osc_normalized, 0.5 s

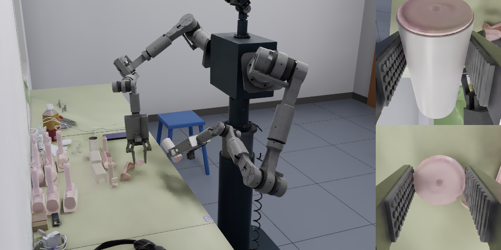R 412 -94 59, -3 5 -100, 98 -18 -4, 38. L 285 1 111, 27 -76 -58, 94 34 0, 41. Base. Camera 771 1597 846, -30 -89 -34, -95 32 0

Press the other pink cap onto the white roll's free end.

[-0.022, -0.002, 0.170, 0.172, 0.068, -0.023, 0.34, -0.001, -0.013, 0.005, -0.072, -0.029, 0.001, 0.25, 0.000, 0.000, 0.000]
